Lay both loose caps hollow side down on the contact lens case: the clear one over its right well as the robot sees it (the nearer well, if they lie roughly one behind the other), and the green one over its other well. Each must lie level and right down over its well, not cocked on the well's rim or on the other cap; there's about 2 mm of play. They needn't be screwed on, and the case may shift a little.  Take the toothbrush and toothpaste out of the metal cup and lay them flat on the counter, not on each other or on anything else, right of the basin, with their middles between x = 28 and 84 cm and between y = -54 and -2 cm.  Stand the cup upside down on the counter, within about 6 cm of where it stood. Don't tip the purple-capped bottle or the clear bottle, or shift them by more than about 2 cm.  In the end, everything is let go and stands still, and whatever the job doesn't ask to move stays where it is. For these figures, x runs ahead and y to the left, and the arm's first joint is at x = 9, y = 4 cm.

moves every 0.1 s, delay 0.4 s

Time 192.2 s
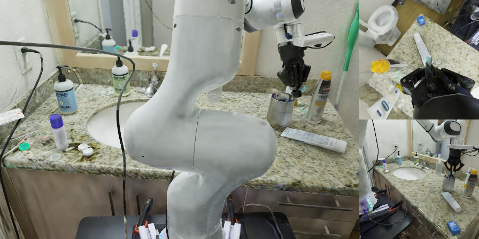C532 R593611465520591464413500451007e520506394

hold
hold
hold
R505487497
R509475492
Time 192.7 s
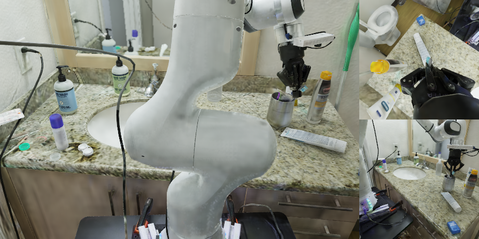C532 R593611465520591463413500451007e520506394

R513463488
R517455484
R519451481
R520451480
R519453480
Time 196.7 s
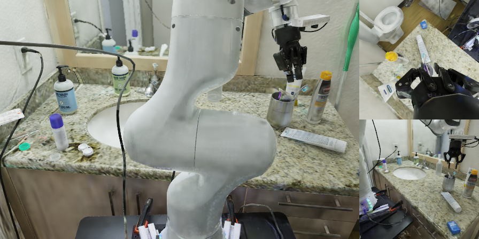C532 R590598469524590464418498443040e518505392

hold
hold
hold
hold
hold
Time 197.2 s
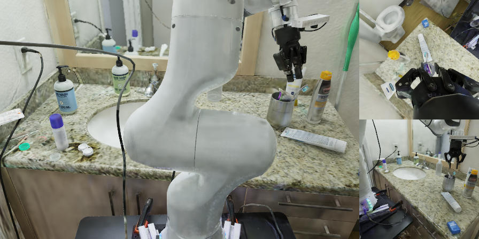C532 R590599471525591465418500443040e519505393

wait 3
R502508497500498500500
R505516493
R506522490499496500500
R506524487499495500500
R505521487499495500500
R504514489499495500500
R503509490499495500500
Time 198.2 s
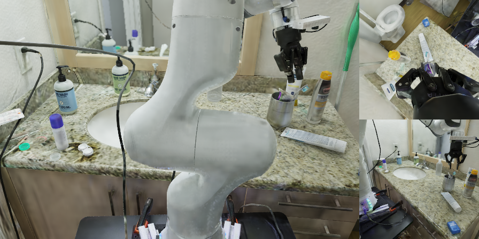C532 R591601471524591466418501443040e519506393

R503507490499495499500
R503508490499495499500
R503508489499495499500
R504508489498495499500
R504508489498495499500
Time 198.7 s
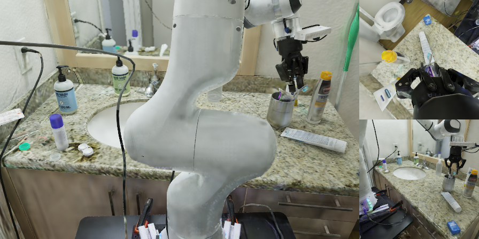C532 R593608469524591467419500442040e520506393

R504505490498495499500
R504503491498495499500
R503501492498496499500
R503500493498496498500
R503500493499496498500
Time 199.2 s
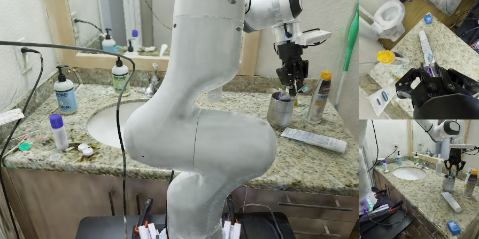C532 R593611468524591467419500441040e520506393

R503500493499496498500
R501500494499497499500
R499498495
R498496496
R498496498
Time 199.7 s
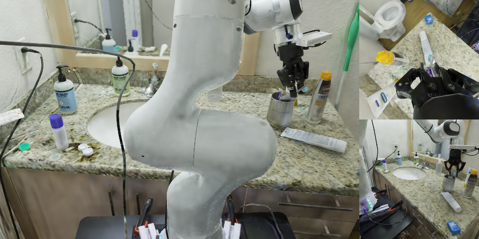C532 R594611468525591467420500440040e520506393

R498497499
R498498499
hold
hold
hold
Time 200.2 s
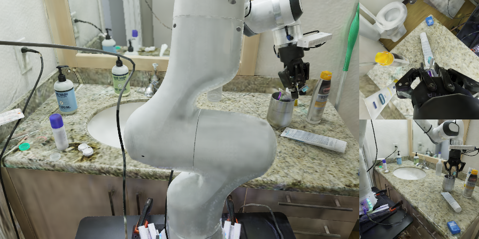C532 R595611466526591467422500438040e520506393

hold
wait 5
R501501501500500500460
R501501501500500500460
R501501501500500500464
R501501501500500500473
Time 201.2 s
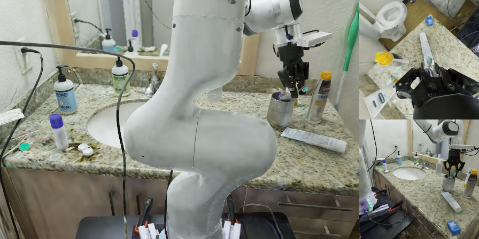C532 R594611466526591467422500438040e520505392

R501501501500500500483
R501501501500500500492
R501501501500500500493
R501501501500500500493
R501500501499500500494
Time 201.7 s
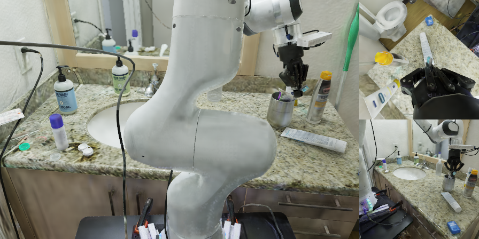C532 R594611466526591467422500438007e520505392

hold
hold
hold
hold
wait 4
R499500498
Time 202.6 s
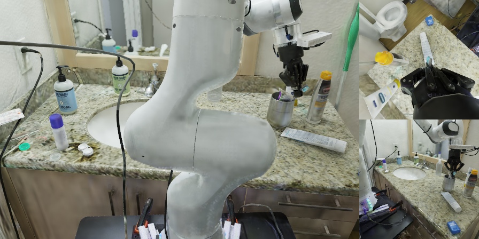C532 R594611466526591468422500437007e520505392

R499500498
R499500498
R499500498
R499500498
R499500498
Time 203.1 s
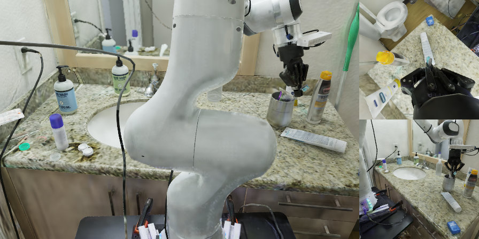C532 R595611466527591467422500437007e520505392

R499500498
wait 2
R503490496
R507479493
R511469490
R514461489
R514456489
R514455488
R514456488
R514458488
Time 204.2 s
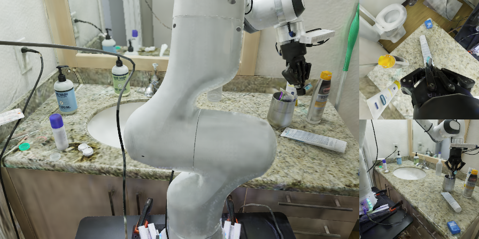C532 R596608464526590465422499438007e520505392

R514459489
R514460489
R513461489
R513461488
R510469483505498502494
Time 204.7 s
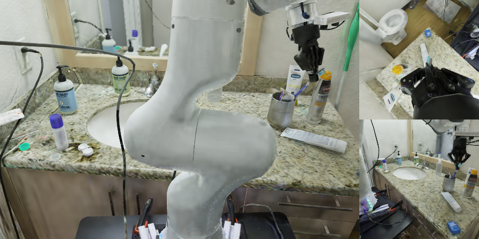C532 R602592460526590465421499438007e520502386

R507477479507498503494
R500492469511498507494
R493504460514497510494
R489510468514497509494
R484516468517497510494
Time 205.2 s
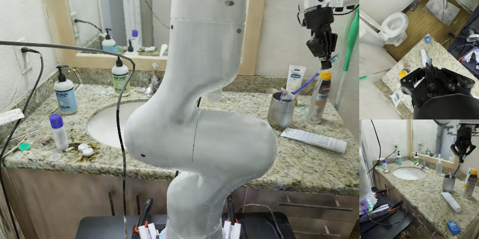C532 R607581455526591467422499438007e520500381

R480521470518497510494
R478525467520496512493
R482518476517497509494
R482521477518497509494
R482524480519497510494
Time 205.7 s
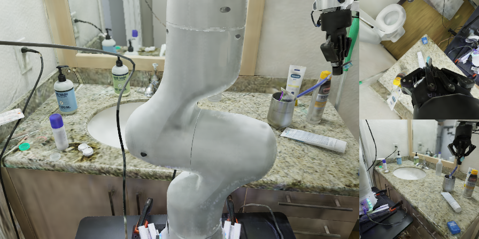C532 R608583443517595474423497437007e520496370

R482529479520497511494
R485535480520498511494
R487539482520498511493
R488540486520498511494
R489542491520498511494
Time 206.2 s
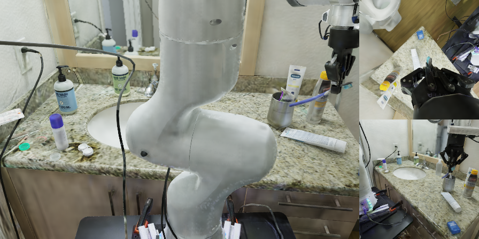C532 R603592431505599488425495434007e518493358

R492543494519498510494
R496545496518499510494
R500534498513500506494
R503536498512500505494
R503539499512500506494
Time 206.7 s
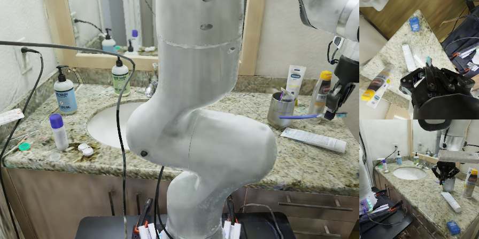C532 R598609423485598509429495430007e520493354

R503542498513500507494
R506533496509500504494
R506530495507500504494
R505524498507501503494
R505520500508501504494
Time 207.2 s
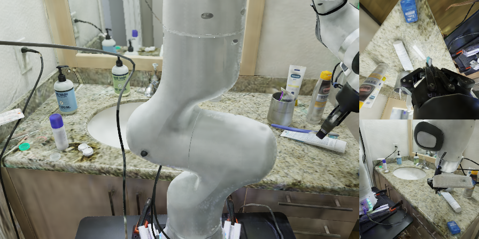C532 R596621421473594521431497428007e524495361

R506518500507501503494
R507513501506501502493
R507510503505501502494
R506508505504501501494
R505508506504501501494
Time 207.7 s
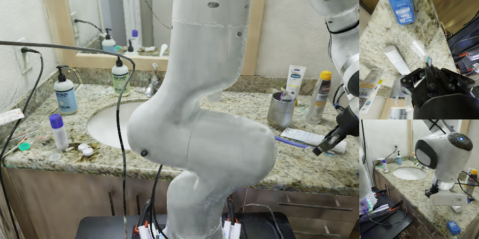C532 R596633418467590527432497427007e528498371

R505508505504502500494
R505508505504502501494
R505508504504502500494
R506505504503502500494
R506502504503502500494
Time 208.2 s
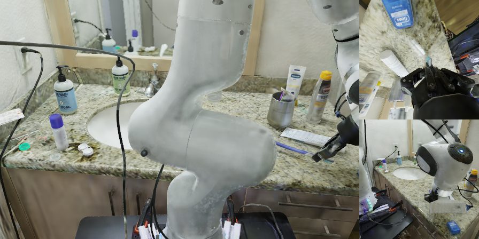C532 R596638418464589529433497426007e531501376

R506499505503502500494
R506498506504502500494
R505497505504502499494
R505498505504502499494
R504498503503502499494
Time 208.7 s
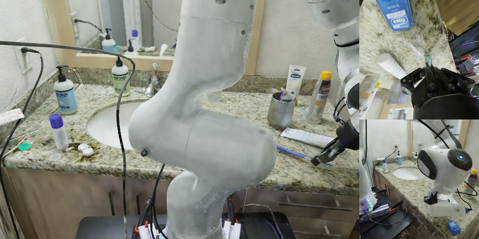C532 R596641417463588529433497426007e533502378

R503498502
R502499501
hold
hold
hold
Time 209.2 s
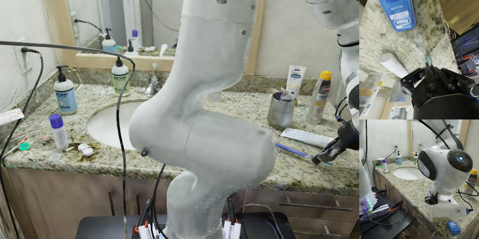C532 R597640418464587532432499427007e533502378

hold
R500499500500500500534
R500499500500500500534
R500499500500500500531
R500499500500500500522
R502487498500500500513
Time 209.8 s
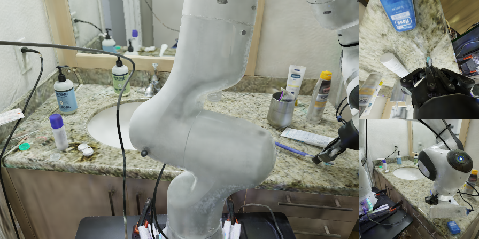C532 R597640419464587533432499427009e534502378

R503475497
R504465494
R504458491
R500467491
R496478492498501503500
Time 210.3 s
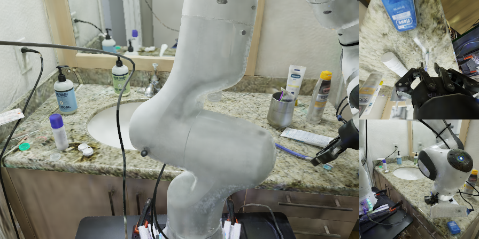C532 R598639419464587533432500427040e533502377

R493490492497500503500
R492498492496500503500
R491501491496500504500
R491501492496500504500
R493501493496500503500
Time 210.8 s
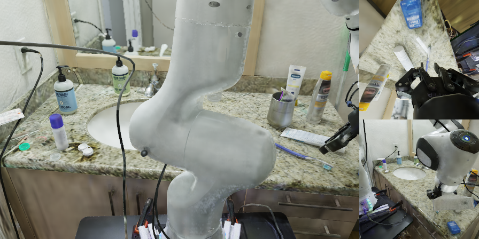C532 R601628419467587536432504427040e530499370

R496501495
R497500498
hold
hold
hold
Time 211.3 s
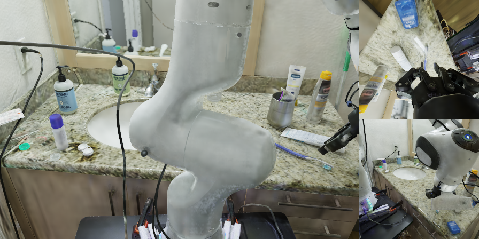C532 R599628417465587533431500427040e530498370

hold
hold
hold
R497487514496499494500
R493474527490498488500
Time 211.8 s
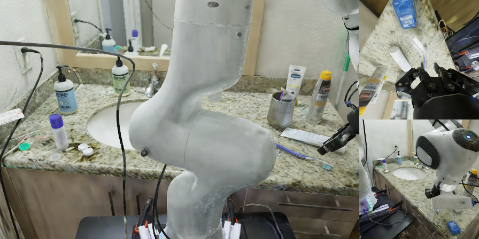C532 R599628417464588532432499427040e529498369

R490464542487497483500
R487459552487497480500
R486465553489498480500
R487473549489498481500
R491484538492499484500
R494491537491499485500
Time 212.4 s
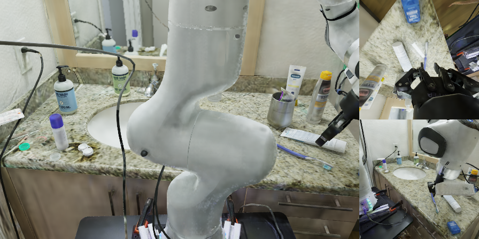C532 R597622423472594520434496425040e525496366

R496494540491499485500
R498495539491499486500
R498496545491499485500
R498497548489499484500
R500500546489499486500
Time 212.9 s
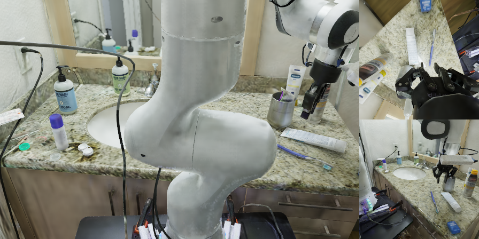C532 R590612440494600503436498423040e519494361

R498500548488498486500
R498501546487498486500
R499500544488499487500
R501502534491500491500
R502503529492500492500
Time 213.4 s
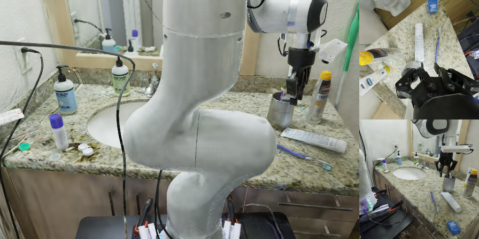C532 R586609455512599493438502421040e517495368

R503503525492500493500
R502502523492500493500
R500503523493499494500
R499504521494499495500
R499505519494500496500
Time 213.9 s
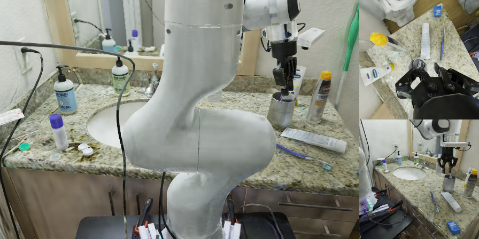C532 R584607465525595484440502420040e515498378

R499505517495500496500
R499505516495500496500
R499505516495499496500
R499505514496500497500
R499506512496500498500
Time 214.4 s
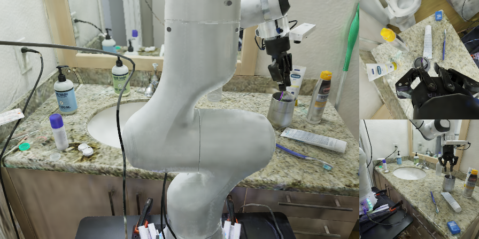C532 R583606470530593480440502420040e514500383

R500507509497500499500
R500507507
R500507507
R500507506
R500507506
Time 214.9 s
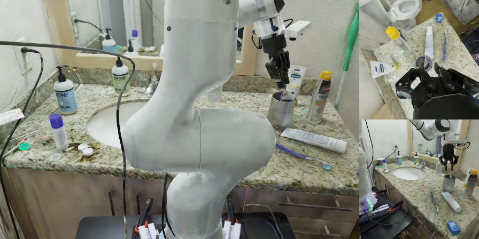C532 R583605473534591478441502420040e513501386

R500506505
R501504503
hold
hold
R500498498
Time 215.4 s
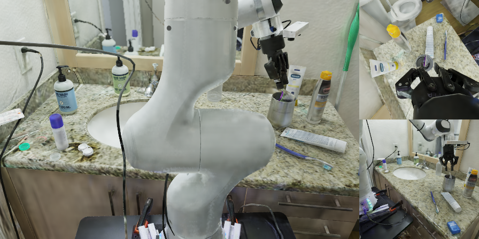C532 R583607475535591476441501419040e513502389

R498498498
R497499499
R497499499
R497499499
R498499498
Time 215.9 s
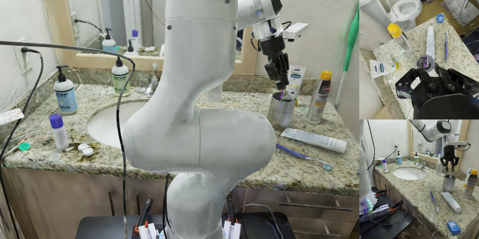C532 R584607475535590475441501420040e514503390

R498499498
R498499498
R498500498
R498501498
R498502498
R498502498
R498502499
hold
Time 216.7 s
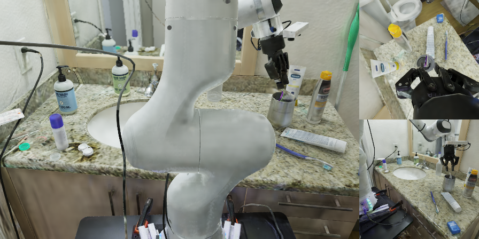C532 R584606475535590475441501420040e514503390

hold
hold
hold
hold
hold
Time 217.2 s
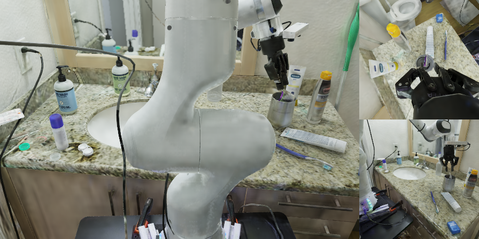C532 R583607475534591475440501420040e514503389

R503507499500502500500
R504512498500505500500
R506516498500506500500
R508514499500506499500
R509514501500506498500
R509514502500506498500
R509514503501507498500
R510514503501507498500
R511514504501507498500
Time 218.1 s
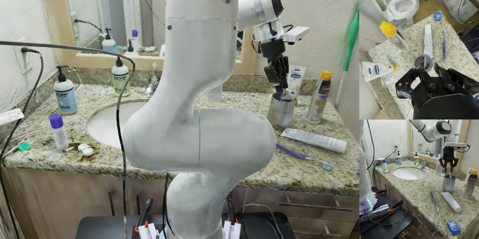C532 R583610473532591474438499422040e514503390

R511513505501506497500
R511510506501505497500
R510507507501504497500
R509505508501503497500
R509504508501503497500
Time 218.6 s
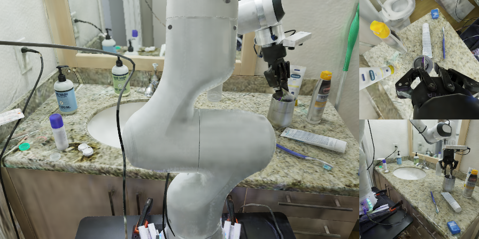C532 R583613471529591472434498425040e514504391

R509504508501503497500
R509504508501503497500
R509504508501502498500
R507503506
R504502504
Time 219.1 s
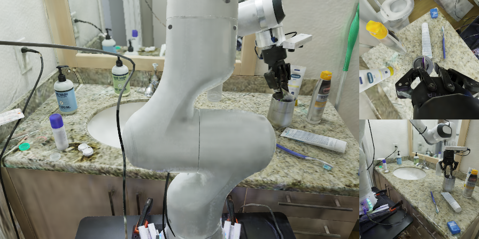C532 R584614471529591471432498427040e515505393

R502500502
hold
R499498499
R499498498
R498499498
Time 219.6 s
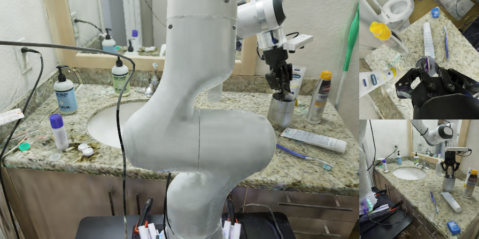C532 R586616473530591471431500428040e515506395

R498499498
R498499498
R498499498
R498499498
R498499498
R498499498500500500460
R498499498500500500460
R498499498500500500463
R498499498500500500473
R498500498499500500482
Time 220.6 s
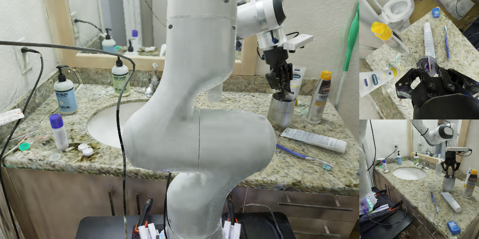C532 R586615473531591471431501428039e515506395

R498500498499500500491
R498500498499500500493
R499500498499500500493
R499499499499500500493
hold
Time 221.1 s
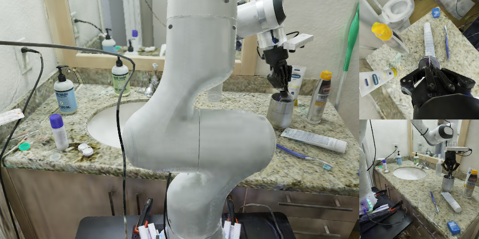C532 R586615473531591472431501428008e515506395

hold
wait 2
R503486501
R505473503
R508461504
R510455506
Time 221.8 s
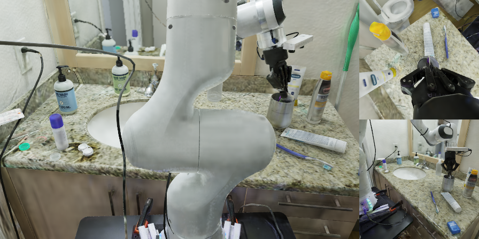C532 R586615473530591471431500428007e515506395

R513453507
R514454507
R516456506
R517457506
R514461502501498501493
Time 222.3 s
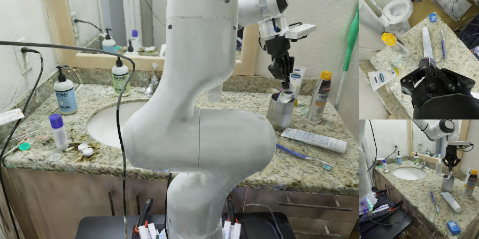C532 R586605473529591471430500429007e515504392

R510465498503499502493
R501472488506500504493
R493478480509502507493
R483487470512503510493
R477494463514504512493
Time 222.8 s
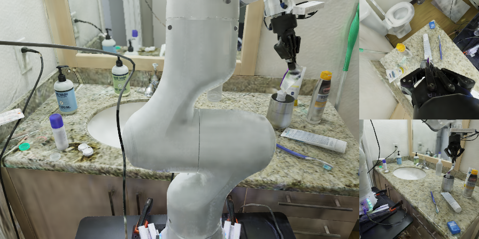C532 R588589474529591472430501429007e515502388

R479499468513503510493
R477502468514504510493
R475504468516505511493
R479505474514505510493
R478504471515506511493
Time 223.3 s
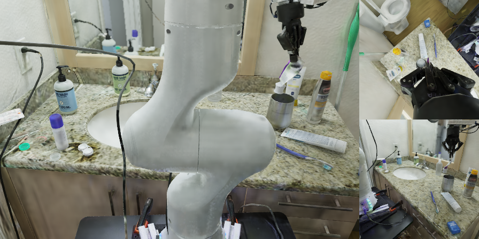C532 R583581464519596480426500432007e515496373

R477503470515507511493
R480503475514506510493
R479504473514507511493
R477506471515507513493
R483506478513507510493
